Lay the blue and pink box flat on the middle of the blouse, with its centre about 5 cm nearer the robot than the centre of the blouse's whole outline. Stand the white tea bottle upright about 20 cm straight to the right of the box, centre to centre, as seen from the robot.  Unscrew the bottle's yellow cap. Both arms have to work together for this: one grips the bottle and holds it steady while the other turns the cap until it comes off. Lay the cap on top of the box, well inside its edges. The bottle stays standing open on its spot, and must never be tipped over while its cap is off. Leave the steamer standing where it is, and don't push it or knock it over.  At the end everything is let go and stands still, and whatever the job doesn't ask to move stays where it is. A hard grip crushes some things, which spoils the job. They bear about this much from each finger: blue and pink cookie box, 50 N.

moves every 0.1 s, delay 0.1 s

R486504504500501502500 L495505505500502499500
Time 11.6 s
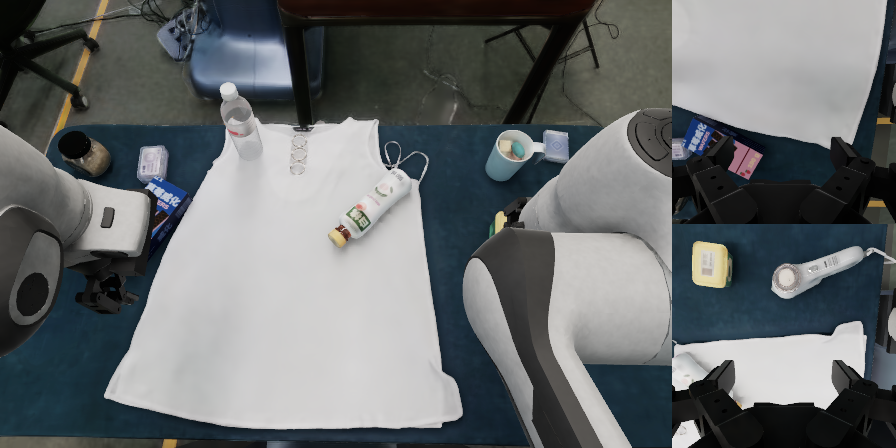C568 R554643291502600503497503400085e551560171 L425641292500600504499504400085e426560172

R472509507501503503500 L490509511499503497500
R464512510501503503500 L486513515499503496500
R479508506 L492507511499502498500
R481506506500502503500 L494505509500502498500
R474507508500504504500 L492507510499503498500
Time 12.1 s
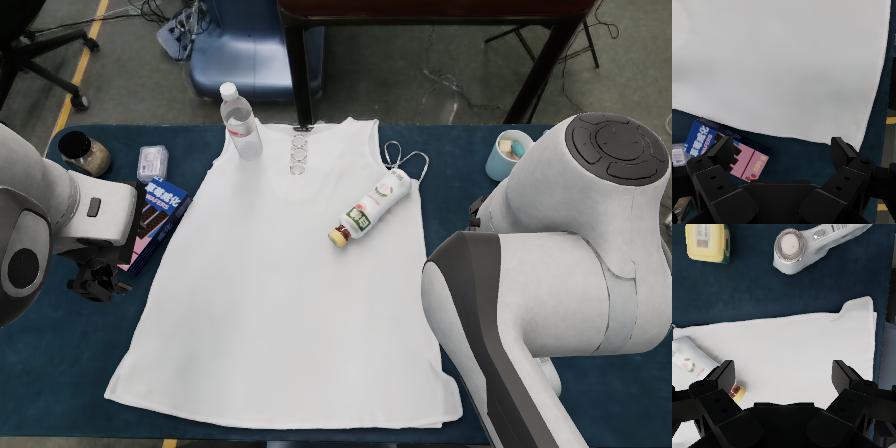C568 R542646294497600504492503400085e551558175 L421645297504600503494504400085e425557179

R464511510500503504500 L487512514499504497500
R478507507 L492508511499502498500
R481506506501502502500 L494506510500502497500
R475507507501504503500 L492507510500504497500
R464512509501503504500 L487512514499504496500
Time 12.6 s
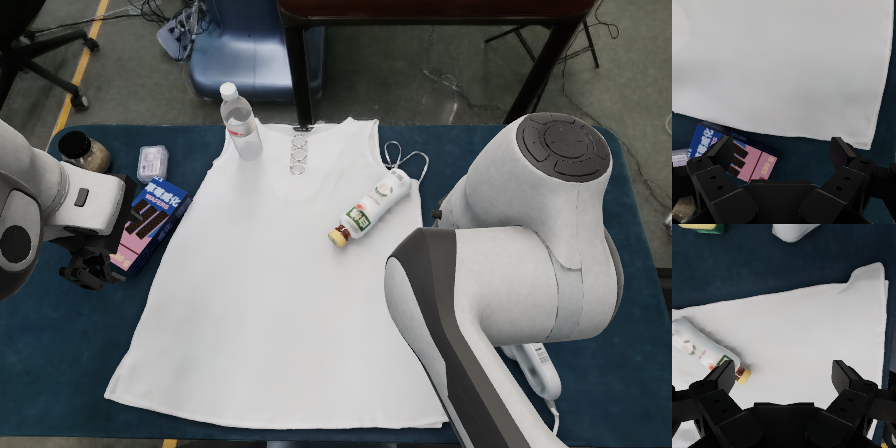C568 R527650297491600505487504401085e551556180 L415649302508600502488503401085e423555186

R479508507 L492508510
R482506507500502502500 L494505510499502498500
R475506507500504503500 L492507511499503498500
R463511509500503504500 L487512514499503496500
R478508507 L492509511500502497500
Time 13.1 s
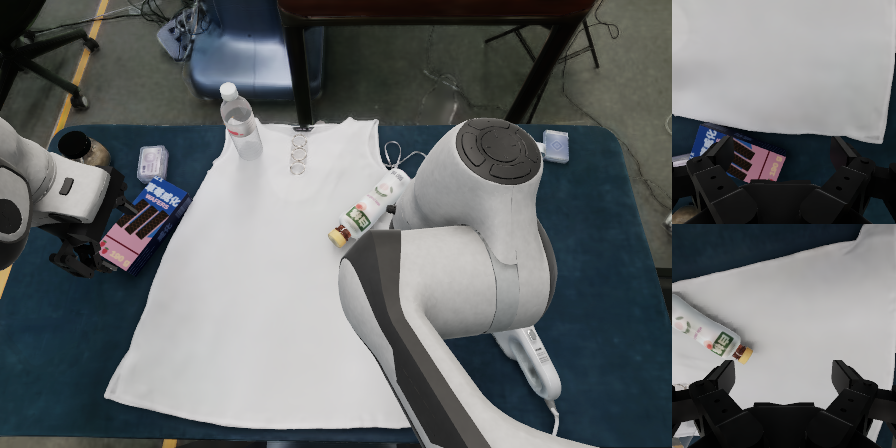C568 R512655300486599506482503402085e550554187 L409655308513599499483501401085e422553196

R481506507501502502500 L494506509500502498500
R474507508501504503500 L492506511499503498500
R463512509501503504500 L487511515499504497500
R478508507 L492508511499502497500
R482505507500502502500 L495506509499502497500
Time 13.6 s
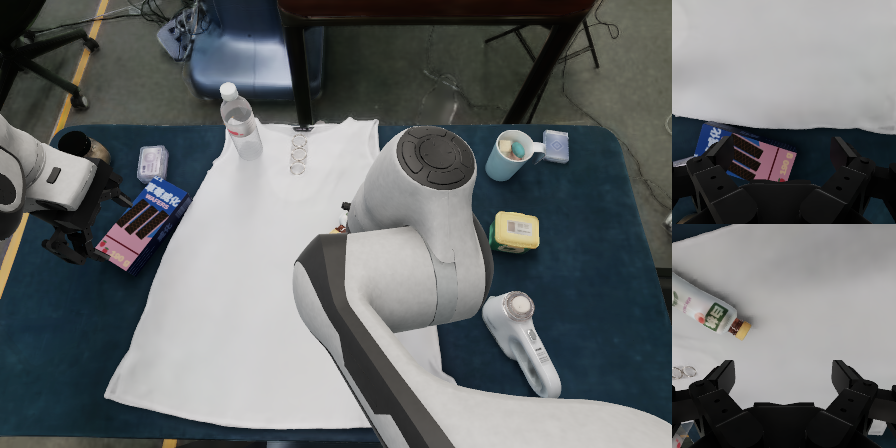C568 R500660304482598507479503402085e548552196 L405659313517599497479501402085e421552207

R475506507500503503500 L492507510499503497500
R463512509501503504500 L486512514499504497500
R478509507500502502500 L492508510499502498500
R481506506500503502500 L494506510500502498500
R474505508501503503500 L492507511500503497500
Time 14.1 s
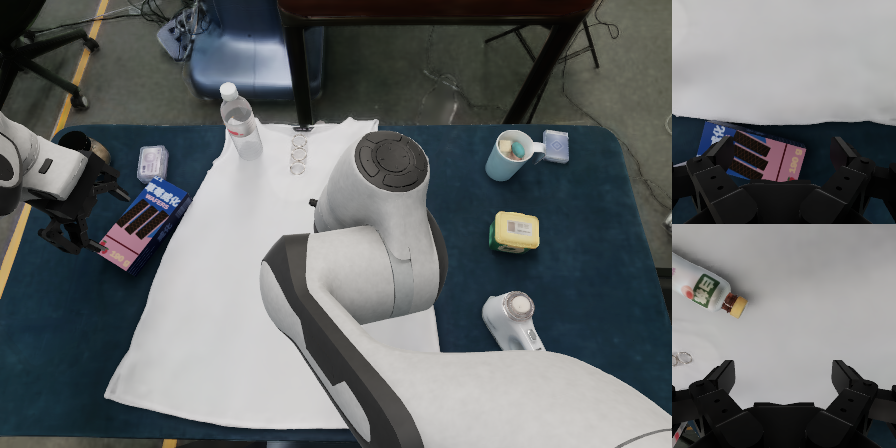C568 R488663307477597509473502404085e545552205 L401662318520598496473501404085e420552217

R463512509501503504500 L487512514499503496500
R478510506500502503500 L492508509499502498500
R482506507500502502500 L493505509499503498500
R475505508501503503500 L491506510499503497500
R462511509501503504500 L486512514498503496500
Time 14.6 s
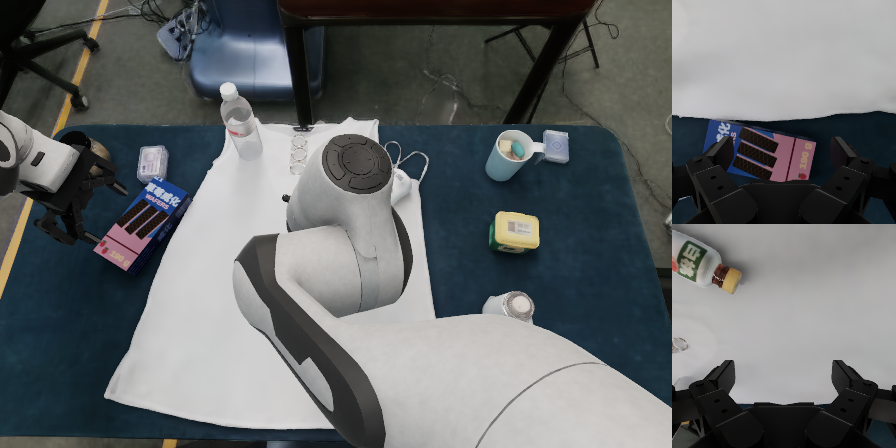C568 R474667311472595511468502405085e542553214 L395667323525597493469501405085e420554226

R477510506500502502500 L492509510499502498500
R482507507500502502500 L494506509500502498500
R476506508501503503500 L492507510500503498500
R464512509501503504500 L487513513498503497500
R478510506 L492510509498502498500
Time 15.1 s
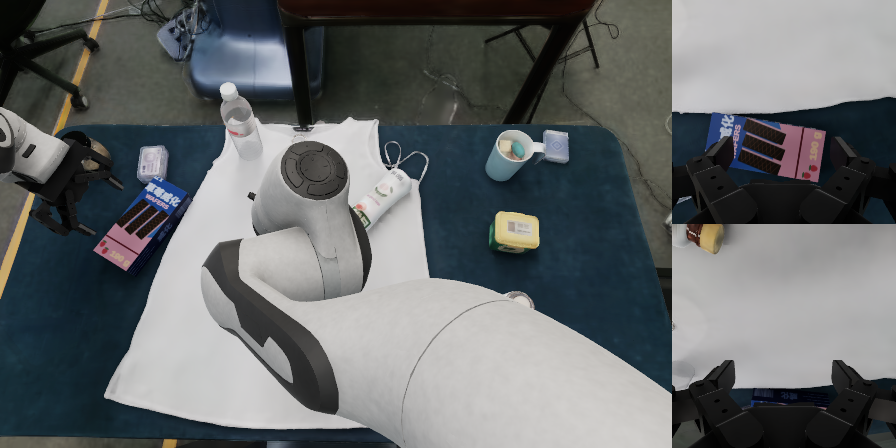C568 R459672314467594513464501407085e538555224 L390673328528595490464501407085e419558237

R481508508501502501500 L494507509499502498500
R476508508501502502500 L492507509500502498500
R464515508501502503500 L488514512499502497500
R479512507 L493511509
R483509508501502501500 L494508508499502498500
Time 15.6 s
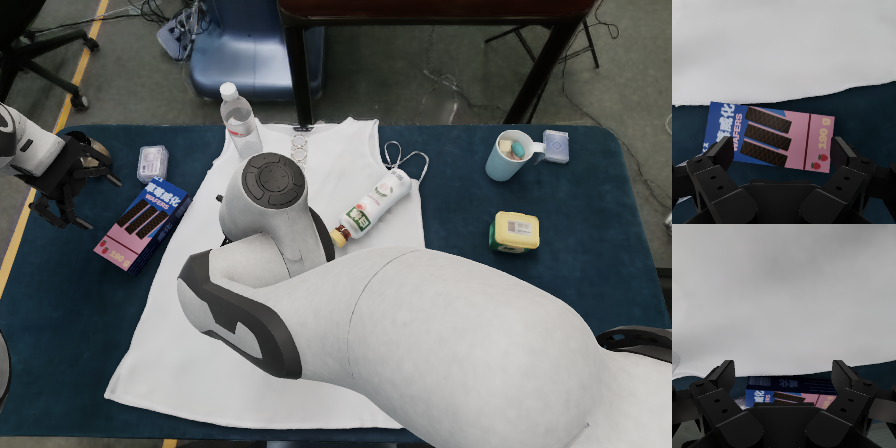C568 R447678317464592515461500408085e533560236 L386678333531594487461500408085e417563247

R476509508501503502500 L492508509
R464516508501502503500 L488515512499502498500
R479512506 L493512509
R484508509501502501500 L495508509499502498500
R477508508501503502500 L492508510499502498500
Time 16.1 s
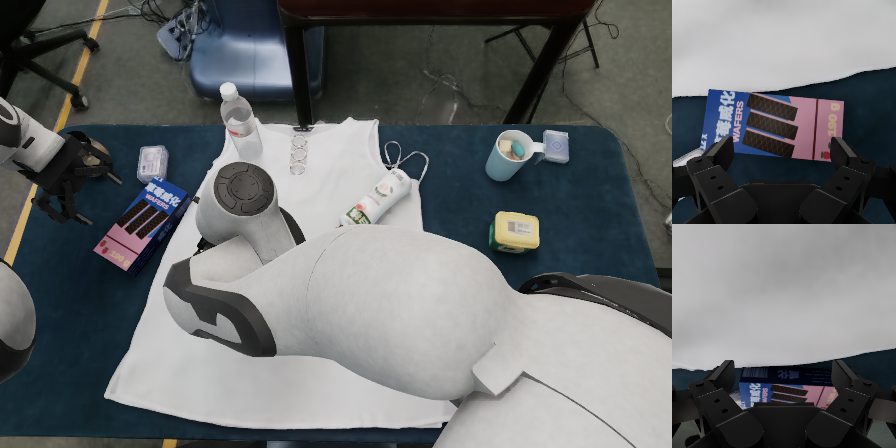C568 R436682321462591518457500409085e526566244 L382683337532594485457500410085e415568255

R464516507501503502500 L488514512498502497500
R478513506 L493512509
R482508509502502501500 L495508509499502499500
R477508509502502502500 L493508509500502499500
R468516508501502503500 L489513511499502498500
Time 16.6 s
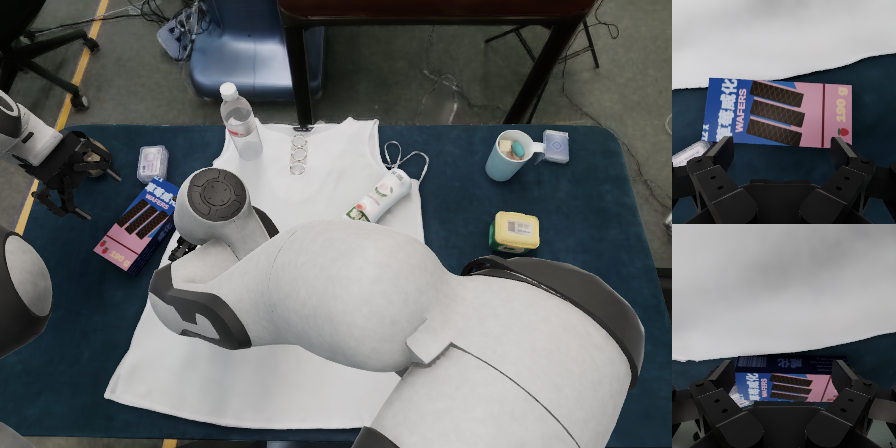C568 R422688324460589521454501411085e519572248 L378688342534592482454500411085e412574262

R478514506 L492512508
R487506508501501501500 L495506507499502498500
R487503506501501501500 L496504506
R483507503 L494507506
R486509504501501501500 L495507505499501499500
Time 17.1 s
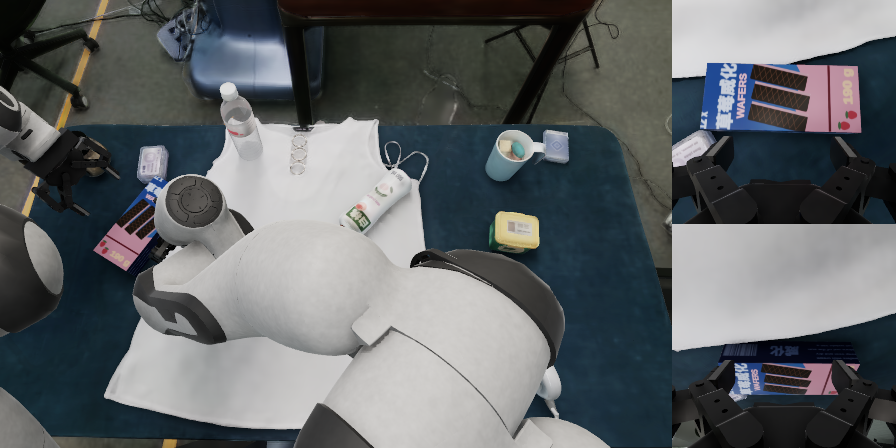C568 R412693326457588523452500412085e512578252 L374693345535591480452500412085e410580267

R491505505 L498504504
R492503503 L498502504
R493503502500501500500 L497503503
R494504503 L498504503500501499500
R494504502 L498503503
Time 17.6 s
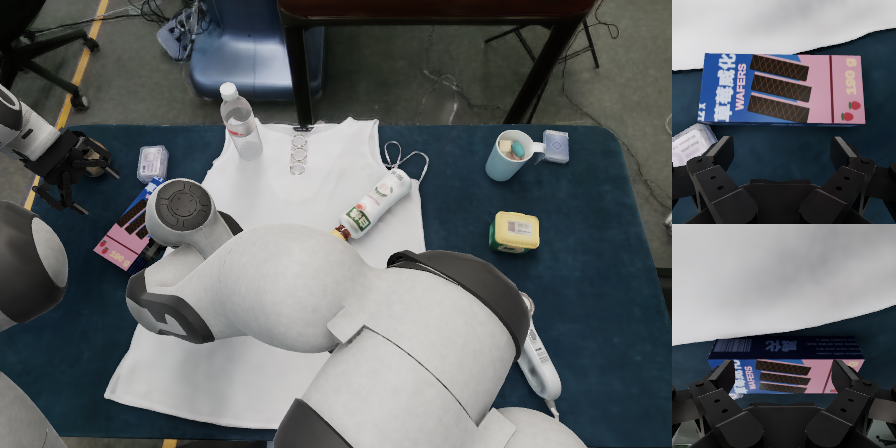C568 R409695327457587524451500413085e508582253 L373695347536591479450500413085e408583269

R493504502500501501500 L498504503
R495502502 L499502502
R498501501
hold
hold
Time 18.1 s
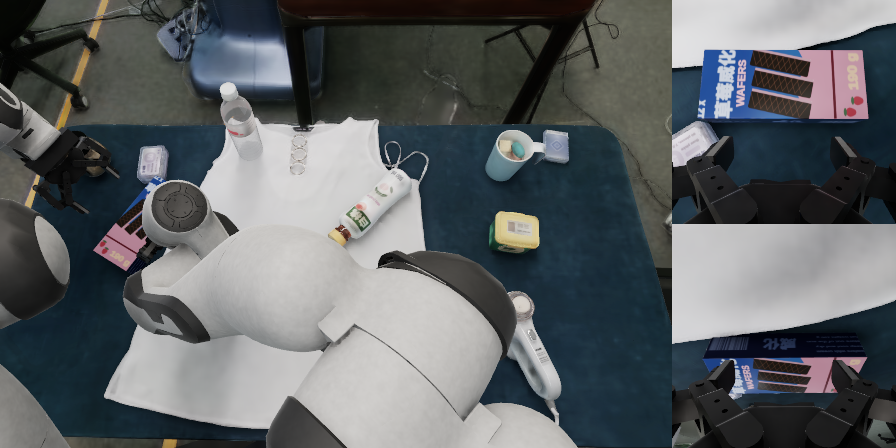C568 R407696328457587524450500413085e506585254 L372696347536591479450500413085e407585270

hold
R496515502 L501515499
R493529504 L503530498
R493525504 L502526499
R494520504 L502520499
R494518503 L502517499
R494527503 L504525497
